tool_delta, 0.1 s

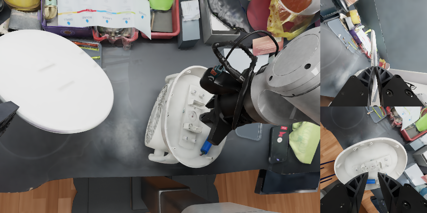R 187 463 82, -15 99 5, 52 4 85, 24. L -153 395 67, 46 44 77, 32 -89 32, 8. Camera 712, 18 97 19, 98 -18 0

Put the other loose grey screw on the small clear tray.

R520497506499501473499 L500500500500500500492
